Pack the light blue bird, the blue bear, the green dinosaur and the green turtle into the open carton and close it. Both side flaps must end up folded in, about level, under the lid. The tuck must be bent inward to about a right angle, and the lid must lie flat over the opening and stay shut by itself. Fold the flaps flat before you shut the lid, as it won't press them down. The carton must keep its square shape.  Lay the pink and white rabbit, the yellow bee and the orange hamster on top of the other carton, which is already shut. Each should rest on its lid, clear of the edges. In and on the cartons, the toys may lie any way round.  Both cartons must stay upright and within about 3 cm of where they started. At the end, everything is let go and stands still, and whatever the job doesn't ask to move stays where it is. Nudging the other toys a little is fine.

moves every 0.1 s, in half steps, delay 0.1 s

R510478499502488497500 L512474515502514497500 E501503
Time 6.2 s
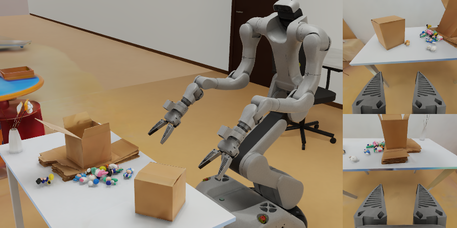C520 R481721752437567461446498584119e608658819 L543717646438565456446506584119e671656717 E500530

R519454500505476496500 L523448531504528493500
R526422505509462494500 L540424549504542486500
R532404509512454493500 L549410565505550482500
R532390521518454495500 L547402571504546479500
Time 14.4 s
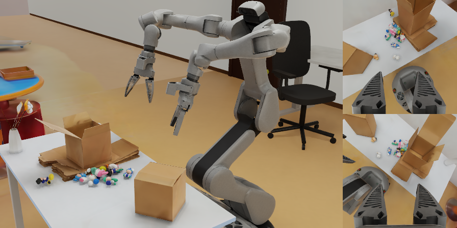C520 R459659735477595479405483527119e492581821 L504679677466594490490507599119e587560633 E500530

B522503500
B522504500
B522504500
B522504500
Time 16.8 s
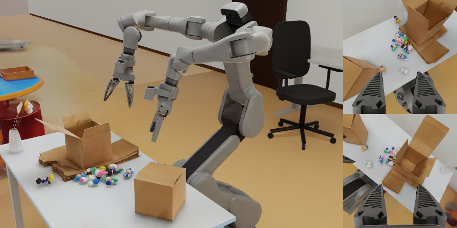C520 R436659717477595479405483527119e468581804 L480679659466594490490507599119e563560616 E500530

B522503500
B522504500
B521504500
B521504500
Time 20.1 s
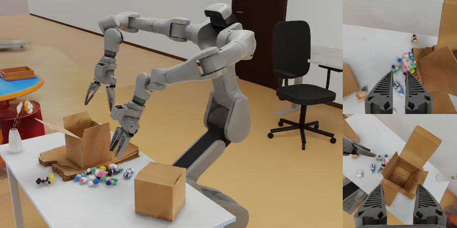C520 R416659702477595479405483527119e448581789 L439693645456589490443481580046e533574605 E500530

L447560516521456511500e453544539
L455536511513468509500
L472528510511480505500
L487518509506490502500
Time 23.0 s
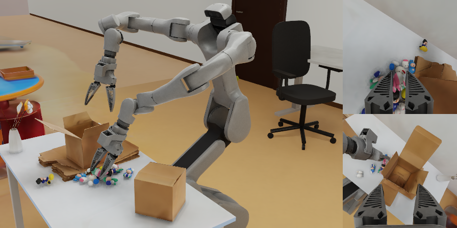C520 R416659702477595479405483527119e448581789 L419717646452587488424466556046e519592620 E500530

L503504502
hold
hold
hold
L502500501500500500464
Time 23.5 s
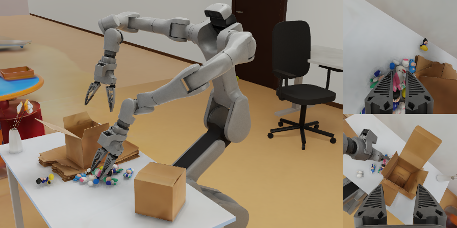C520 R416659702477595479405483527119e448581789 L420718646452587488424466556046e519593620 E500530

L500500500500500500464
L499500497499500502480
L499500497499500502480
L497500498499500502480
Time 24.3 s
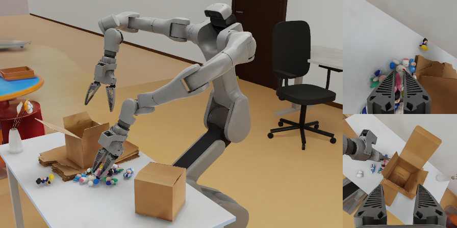C520 R416659702477595479405483527119e448581789 L420718647452587488425466556030e520593620 E500530

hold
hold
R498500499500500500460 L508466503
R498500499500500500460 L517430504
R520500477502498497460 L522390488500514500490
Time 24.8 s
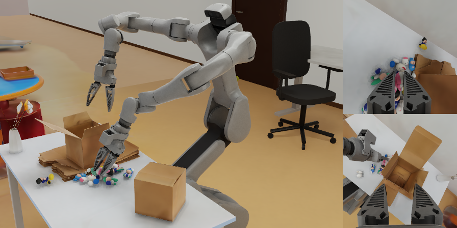C520 R416659702477595479405483527087e448580788 L422715648452587488425466557030e521590618 E500530

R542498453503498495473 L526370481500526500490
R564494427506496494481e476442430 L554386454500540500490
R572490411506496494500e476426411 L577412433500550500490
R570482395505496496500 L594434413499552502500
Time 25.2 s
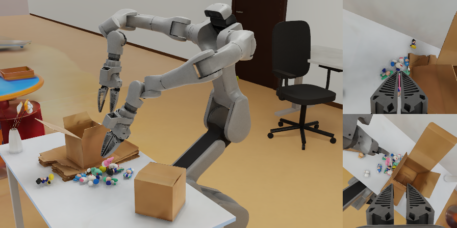C520 R427661694483597483404488525046e445576779 L431695645451587500440466572005e534575605 E500530

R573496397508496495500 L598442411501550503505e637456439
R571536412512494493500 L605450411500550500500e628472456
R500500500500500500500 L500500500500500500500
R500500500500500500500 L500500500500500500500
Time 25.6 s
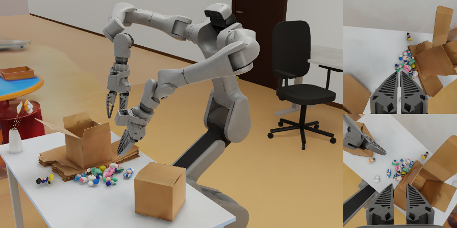C520 R439662677487598487403490522046e443567760 L447686630453587515466466588008e556566595 E500530

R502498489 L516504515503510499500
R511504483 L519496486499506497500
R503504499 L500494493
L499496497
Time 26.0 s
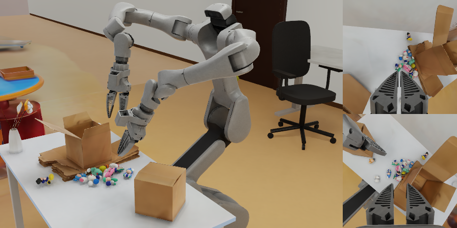C520 R439661676487598487403490522046e443567760 L448687632453587517468466588008e556567594 E500530

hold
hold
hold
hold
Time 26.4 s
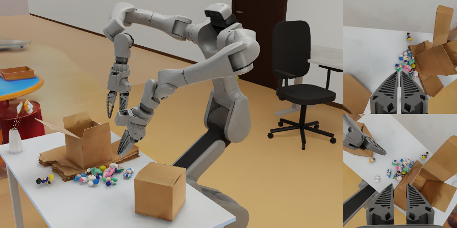C520 R439661677487598487403490522046e443567760 L448687632453587516468466589008e556566594 E500530

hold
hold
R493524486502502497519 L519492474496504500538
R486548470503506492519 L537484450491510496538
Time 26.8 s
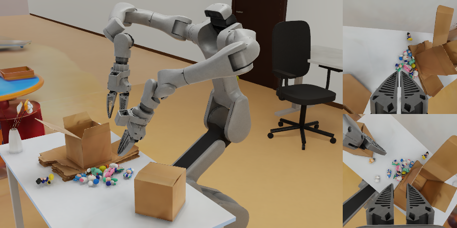C520 R439662676487598487403491523050e443568758 L449686631454587516468467589016e557566594 E500530

R482578458506508487510 L558476421484514495521
R481598452508510484500e507550416 L567470403482516495500
R484610454509510482500e514558409 L573468397480518494500
R486608455508508484500 L575468398480518494500e568492494
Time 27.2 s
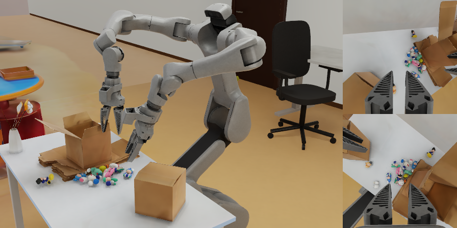C520 R435675669495599490404498529064e443575748 L459683618458590512476476594045e564562593 E500530

R492608464506508483500 L574468396480516494500e567498496
R498610470506510483500 L582478398481516493500
R502586482507508485500e541548422 L581474400481518493500
R507560485507504490500e540528435 L577468400481518493500
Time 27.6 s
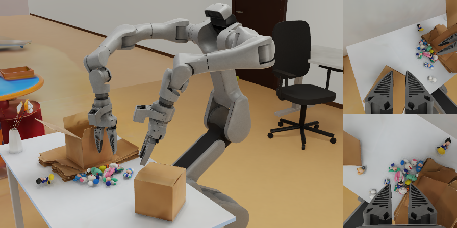C520 R431698661506600495407508537064e449590729 L476676595464593503489493599045e578560593 E500530

R496522483 L577470402481516493500
R500506488 L576470404481516493500
L576468404481516493500
L576468404483516494500
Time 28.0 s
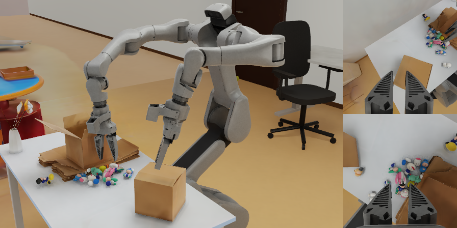C520 R432703659509600497408510538064e454594722 L490671578469595495501506600045e588559594 E500530

Re494482501 L575472410483516494500
Re494478501 L571472415483516494500
R499488487 L550476437488512497500
R502496497 L525472454492510502500
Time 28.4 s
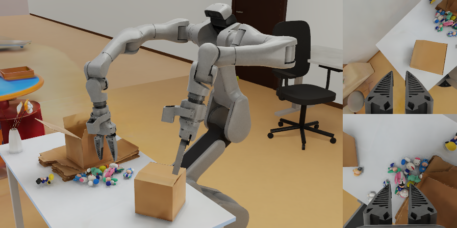C520 R431704659509600497408509538064e454592722 L506667558474596485513518597045e599560596 E500530

R498500506 L491454463490506508500
R500502504 L475456477493502510500
L488486492
hold
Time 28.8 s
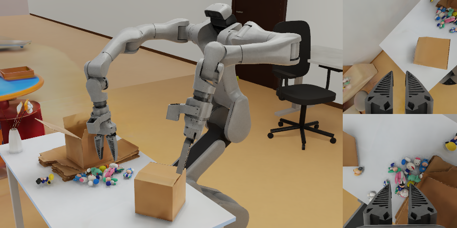C520 R432704659509600497408509538064e454591722 L510663552473595483517522596045e603558598 E500530

hold
hold
hold
hold
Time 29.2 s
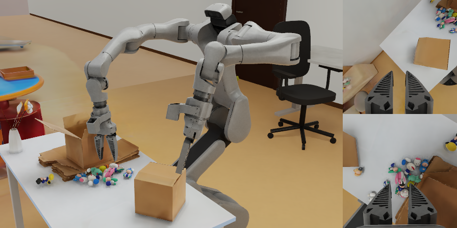C520 R432704659509600497408509538064e454591722 L509663552473595483517522596045e603558598 E500530

hold
R501526498498508499500
R502552497498516499500
R504554500499514497500
R510542499499506497500
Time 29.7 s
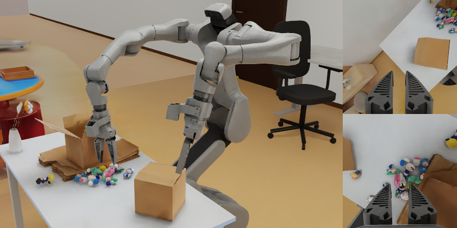C520 R431709658509599495411510544064e454595722 L509663552473595483517522596045e603558598 E500530

R508534498
R506532502
R505532503
R505532503
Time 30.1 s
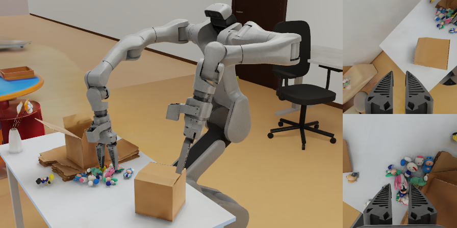C520 R432715657510599494412511545064e456599721 L509663552473595483517522596045e603558598 E500530

R505532503
R504532505
R502522504
R502512504
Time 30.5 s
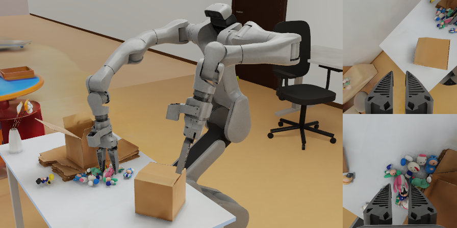C520 R433719657510599494412511545064e458603719 L509663552473595483517522596045e603558598 E500530

R502506504
R501504506
R501504506
R502504504
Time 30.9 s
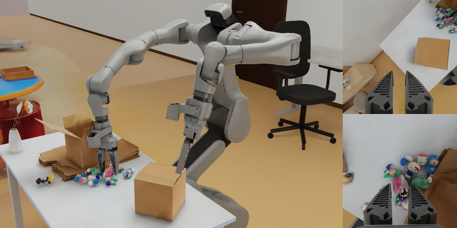C520 R433720657510599494411511545064e459603719 L509663552473595483517522596045e603558598 E500530

R501504503
hold
hold
hold
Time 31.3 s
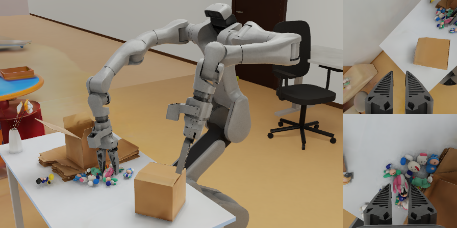C520 R433720658510599495411511545064e459604719 L509663552473595483517522596045e603558598 E500530

R500500500500502500495
R500500500500502500495
R503500499501502498491
R503500499501500498491
R500502504502500501491
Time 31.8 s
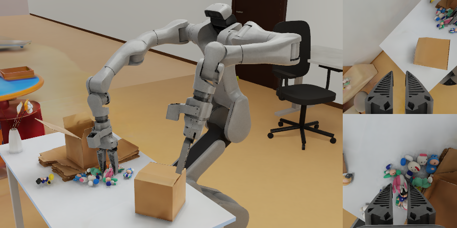C520 R433720657510599494412511546054e459604719 L509663552473595483517522596045e603558598 E500530

R500502504500500500491
R498498499500500500495
R497498498500500500495
R497498498500500500495
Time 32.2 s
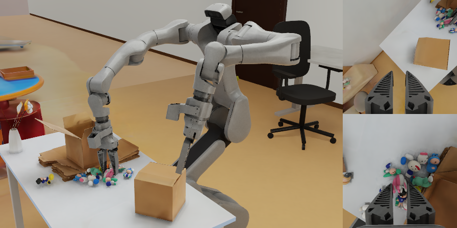C520 R433721658510599495412511546052e459604719 L509663552473595483517522596045e603558598 E500530

R499500502500500500505
hold
hold
R500498496
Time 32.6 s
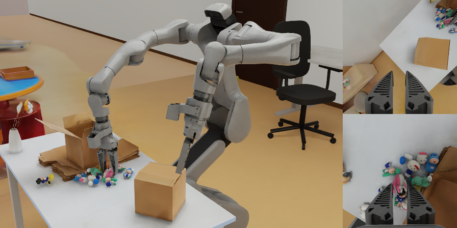C520 R433721658510599495412511546052e459604719 L509663552473595483517522596045e603558598 E500530

R500498496
R500498496
R500498496
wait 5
R497462501
R496426502
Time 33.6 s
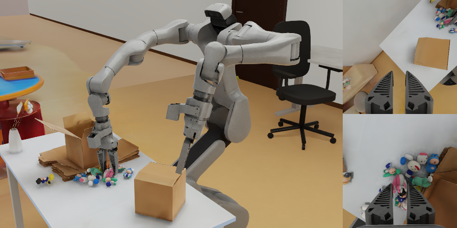C520 R433719657510599495412511546052e458602720 L509663552473595483517522596045e603558598 E500530

R499388497498488503500
R508368491494478506500
R539382461490466508500
R562406440489458510500
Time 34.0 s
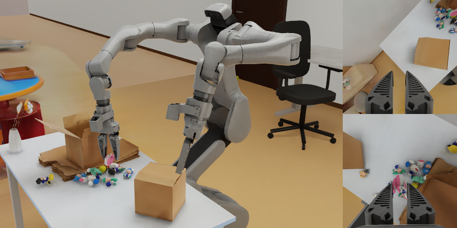C520 R436699655509599492407511535052e452588725 L509663552473595483517522596045e603558598 E500530

R584436421488456511500
R595454412488456511500
R599466409489458510500
R604468410489458510500
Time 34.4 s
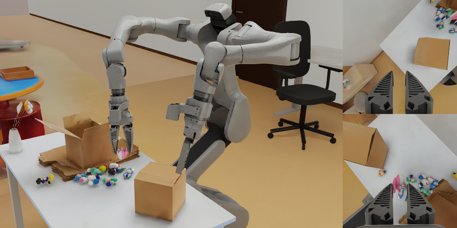C520 R453686638505599486400506506052e454578720 L509663552473595483517522596045e603558598 E500530

R604470410489458510500
R606470409489458510500
R605470408489458510500
R603468407489458510500
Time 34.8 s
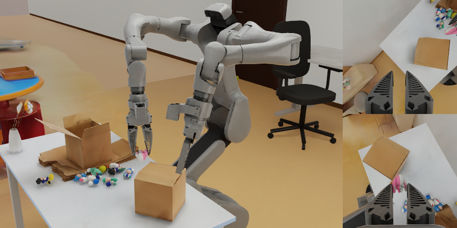C520 R473680620504598479403499477052e463575709 L509663552473595483517522596045e603558598 E500530

R601470410489460510500
R600470412489460510500
R576496435493470507500
R550524456494480506500e542542472
